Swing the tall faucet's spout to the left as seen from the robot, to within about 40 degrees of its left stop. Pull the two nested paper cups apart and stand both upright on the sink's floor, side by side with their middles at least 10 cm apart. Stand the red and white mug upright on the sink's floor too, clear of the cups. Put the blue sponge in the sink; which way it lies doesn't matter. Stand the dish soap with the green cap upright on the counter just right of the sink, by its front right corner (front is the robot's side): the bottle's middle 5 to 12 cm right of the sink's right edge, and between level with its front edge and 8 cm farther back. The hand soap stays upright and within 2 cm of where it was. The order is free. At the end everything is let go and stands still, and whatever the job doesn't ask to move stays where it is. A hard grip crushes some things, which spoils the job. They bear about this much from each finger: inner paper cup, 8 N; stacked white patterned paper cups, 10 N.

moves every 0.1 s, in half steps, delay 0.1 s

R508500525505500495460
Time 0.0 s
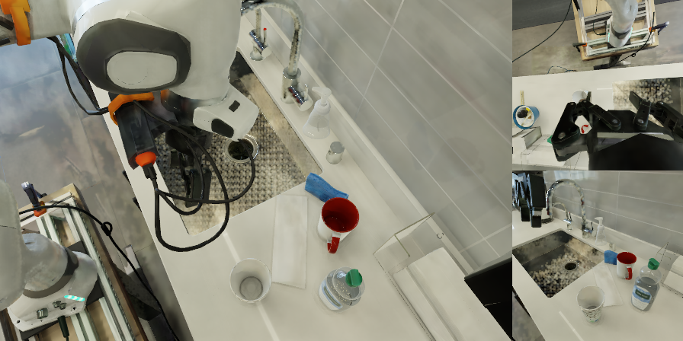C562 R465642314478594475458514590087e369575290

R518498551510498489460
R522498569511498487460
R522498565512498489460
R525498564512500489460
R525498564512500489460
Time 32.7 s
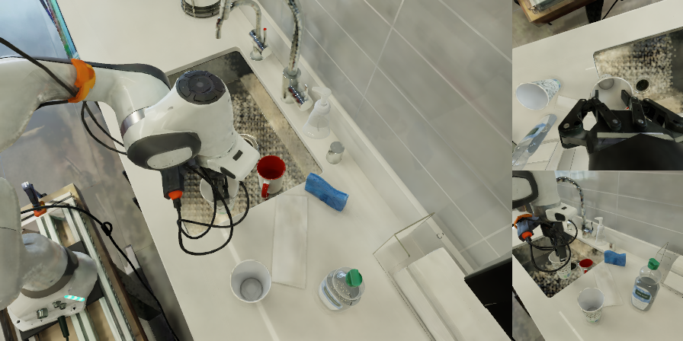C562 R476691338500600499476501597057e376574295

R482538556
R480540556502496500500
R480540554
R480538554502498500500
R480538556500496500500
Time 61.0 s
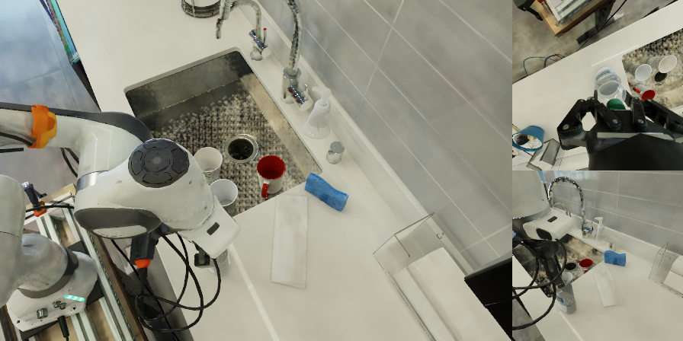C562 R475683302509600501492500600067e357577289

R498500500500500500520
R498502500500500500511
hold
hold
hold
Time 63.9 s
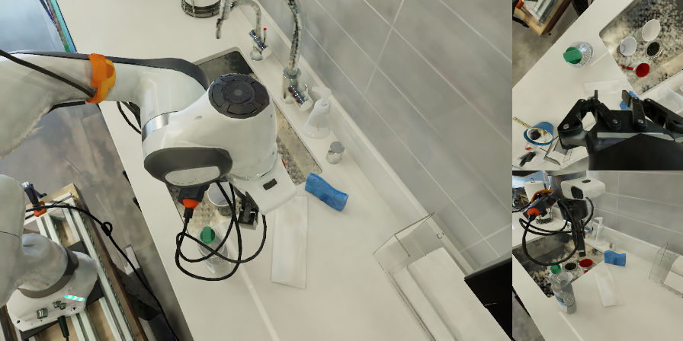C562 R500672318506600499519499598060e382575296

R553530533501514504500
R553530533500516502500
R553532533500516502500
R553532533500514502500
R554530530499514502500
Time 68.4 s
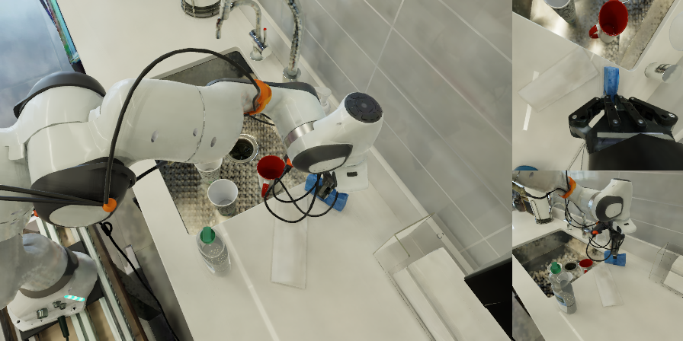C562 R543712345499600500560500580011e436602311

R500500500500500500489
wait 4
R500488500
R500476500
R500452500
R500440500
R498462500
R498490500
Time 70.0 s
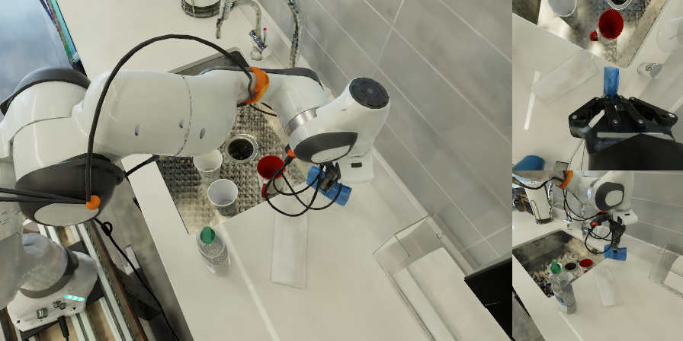C562 R542703345499600500560500580011e433599311

hold
R479504515500494500490
R457506529500490500490
R442508541500488500490
R443506536500486498490
R446508533500486498490
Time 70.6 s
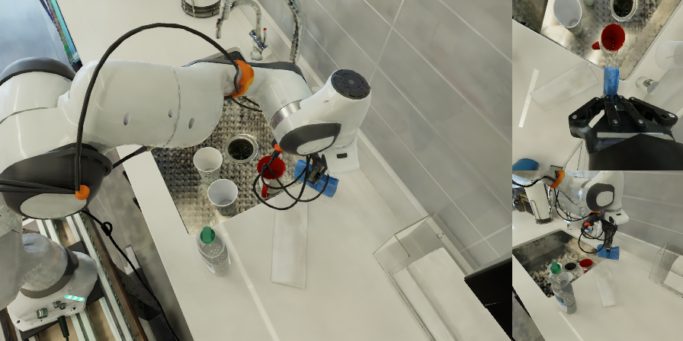C562 R532704353499600500552501585011e428595312

R444508534500486498490
R443506536500486500490
R445506536500486500490
R445506536500486498490
R445508536500486498490
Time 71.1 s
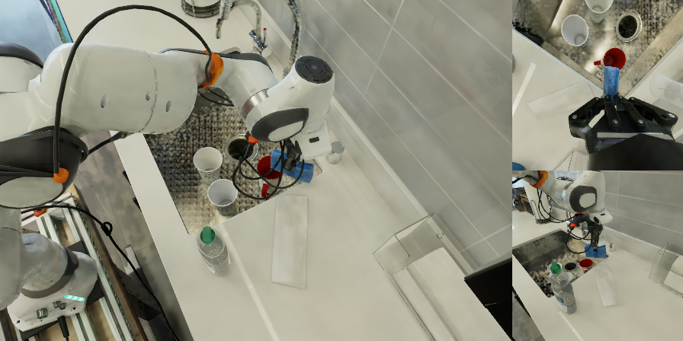C562 R518706363499600500540500592011e421590313

R443506536500486498490
R445506536500486498490
R447506535500486498490
R445508536500486500490
R445508536500486500490
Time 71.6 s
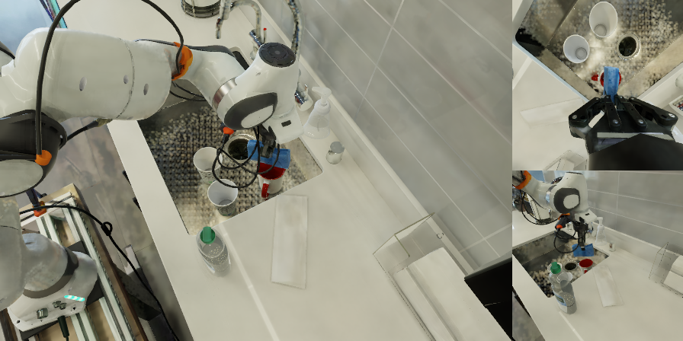C562 R503708373499600500528500596011e415587314

R445508536500486498490
R445506536500486498490
R445506536500488498490
R447506535500488500490
R445506536500486498490
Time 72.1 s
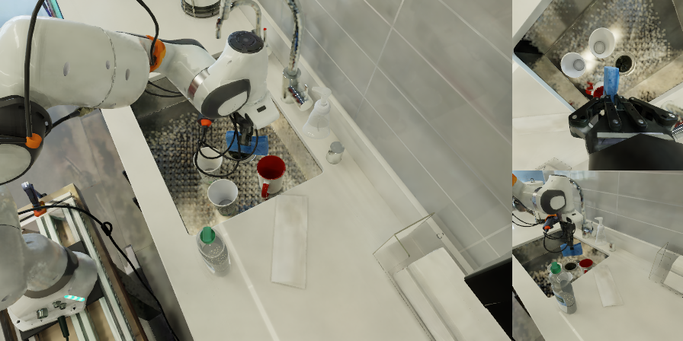C562 R488710383499600500515500599011e410585316

R445506536500486498490
R447506535500486498490
R447508535500488500490
R447508537500488500490
R445506538500486498490
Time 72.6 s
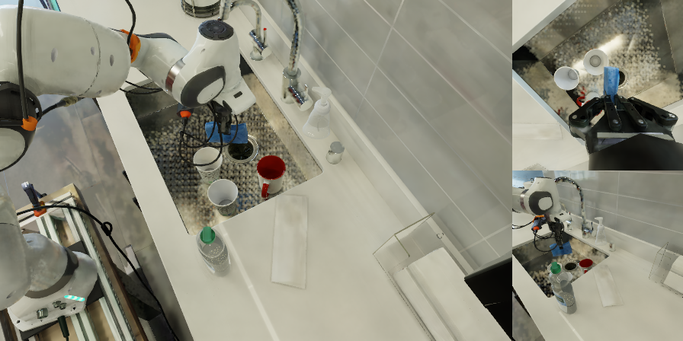C562 R474712393499600500502500600011e406583318

R445504538500486498490
R445508536500486498490
R447512535500486500490
R449520535502486500490
R451524536502484500490
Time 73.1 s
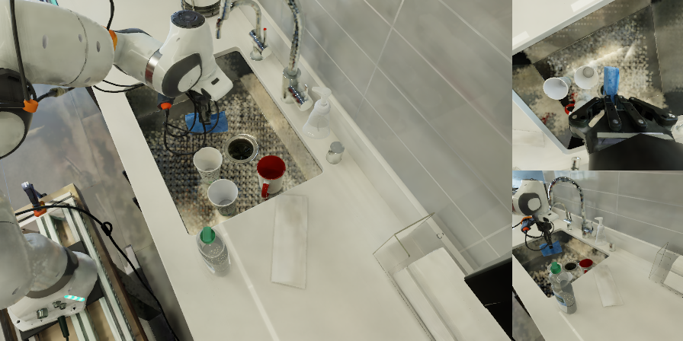C562 R459714403499600500488500599011e404584321

R454534533500482498490
R456538533500482498490
R464548529500490498490
R469554524500496500490
R477562518
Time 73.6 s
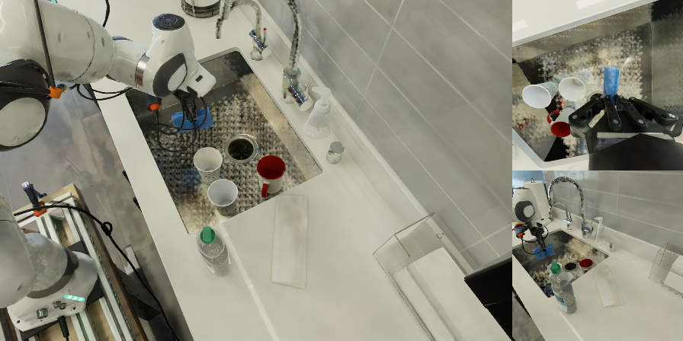C562 R447725410499600499476501597011e406587327

R483564516
R491566512
R494566510
R499538506
R503532505
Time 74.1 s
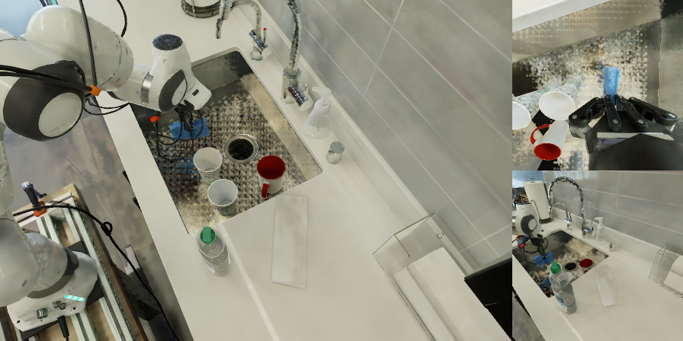C562 R444741412499600499476500597011e412594335

R503532503
R500544502
R503532503
R505518503
R501514504
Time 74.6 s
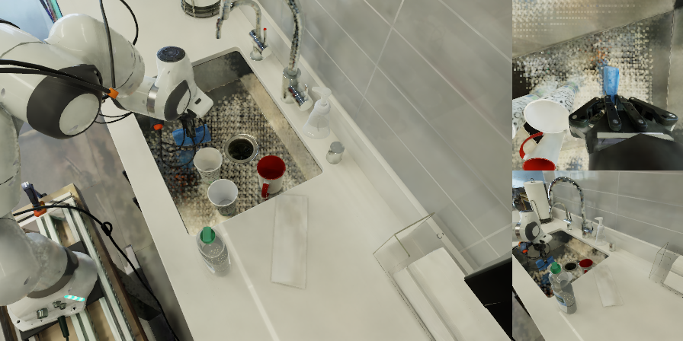C562 R444748413499600500476500597011e415599338

R499522502
R501520504
R504514501
R502514501
R501516504
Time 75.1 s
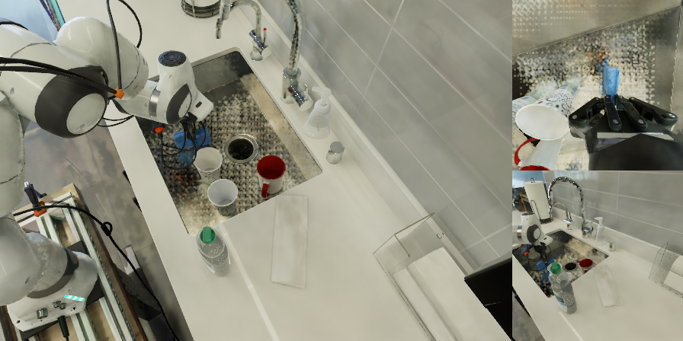C562 R444752412499600499476501597011e416601340

R501514504
R501506504501500498540
R502500501501500498540
R500500500500500500540
R500498500500500500532
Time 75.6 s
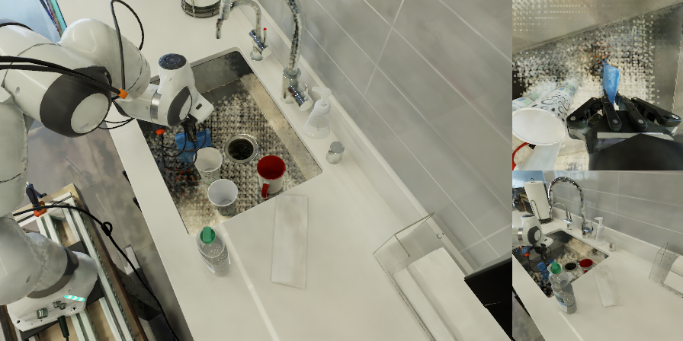C562 R444754413500600500476500597029e416602341

R500498500500500500522
R498498500500500500514
R500500500500500500505
hold
hold
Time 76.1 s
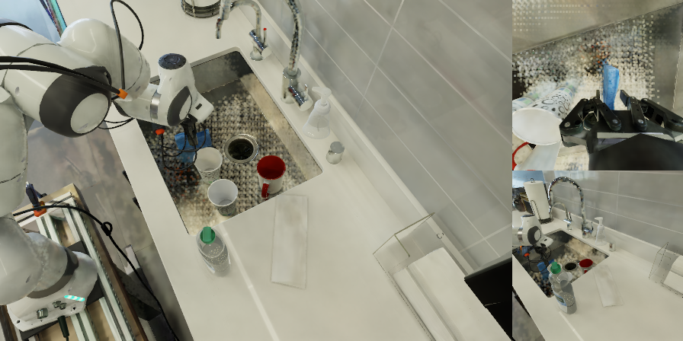C562 R444754413500600500476500597052e415600340

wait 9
R500474500
R500446500
R497412497
R495400495
R495400495499500502535
R497404497499500502535
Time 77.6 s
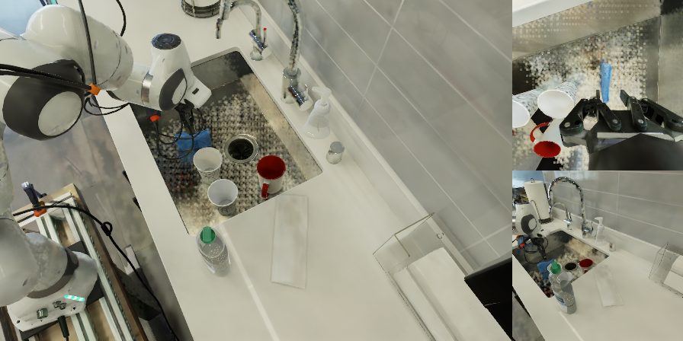C562 R445733413501600500477500597054e409591332

R495404497500500502533
R495402497500498502524
R495416495500498502515
R496432499500500502506
R496470501
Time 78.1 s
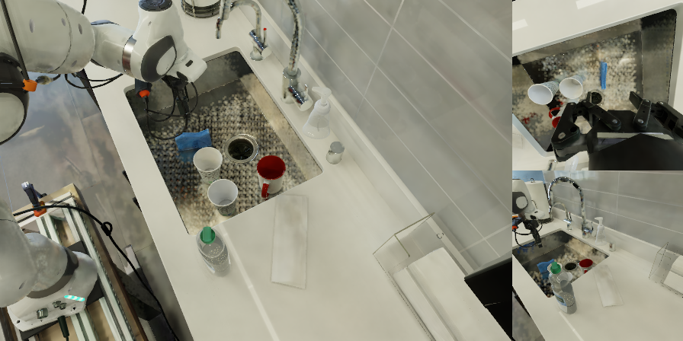C562 R445710413501600500476500597087e400583323

R496492501
R498504500
hold
hold
hold
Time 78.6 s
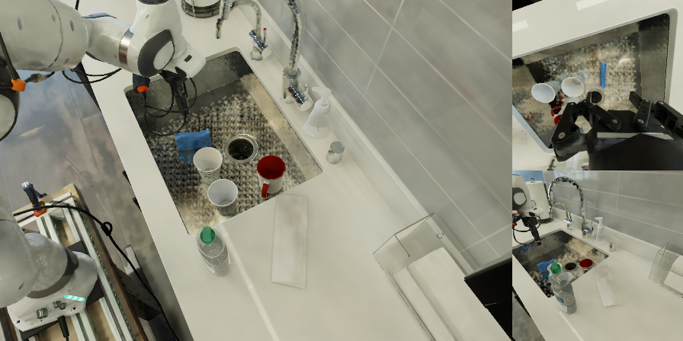C562 R444709413500600500476500597087e398582321

hold
hold
hold
hold
hold
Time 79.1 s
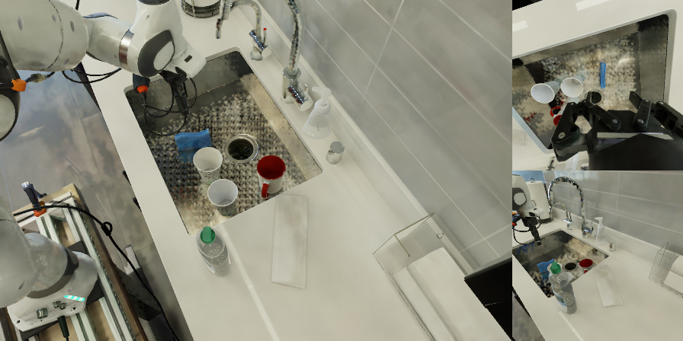C562 R444709413500600500476500597087e398582321

hold
hold
hold
hold
hold
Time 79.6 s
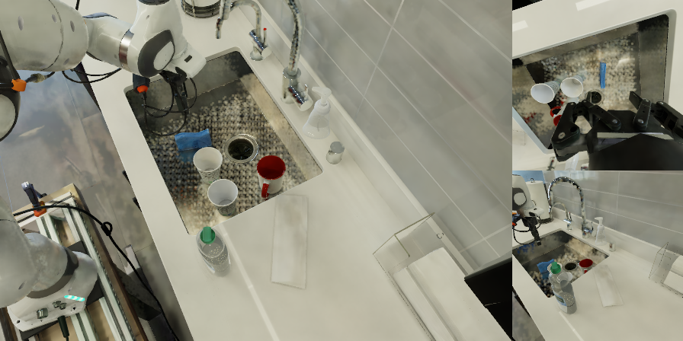C562 R444709413500600500476500597087e398582321

hold
hold
hold
hold
hold
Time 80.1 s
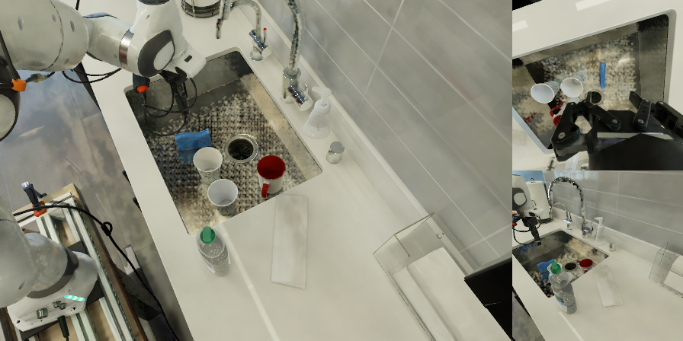C562 R444709413500600500476500597087e398582321

done
